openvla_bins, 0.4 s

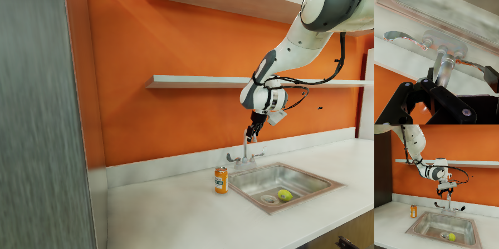R 350 73 970, -4 84 54, -69 36 -62, 76. Camera 522, -4 -99 -13

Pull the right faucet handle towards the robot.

163 132 122 128 101 110 218
